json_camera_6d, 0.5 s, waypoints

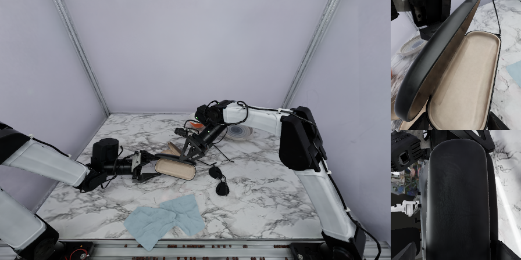R -35 106 543, -69 71 -13, 15 32 94, 81. L -146 142 581, 92 8 39, 13 86 -49, 61. Camera 571, 1 -77 -64
{"right": {"position": [-0.035, 0.106, 0.543], "rotation": [-0.703, -0.632, 0.326, 0.151, 0.315, 0.937], "gripper": 0.081}, "left": {"position": [-0.146, 0.142, 0.581], "rotation": [0.375, -0.499, -0.781, 0.134, 0.863, -0.487], "gripper": 0.061}}

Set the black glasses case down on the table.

{"right": {"position": [0.037, 0.076, 0.544], "rotation": [-0.680, -0.705, 0.203, 0.171, 0.117, 0.978], "gripper": 0.069}, "left": {"position": [-0.148, 0.138, 0.577], "rotation": [0.389, -0.532, -0.753, 0.158, 0.843, -0.514], "gripper": 0.050}}
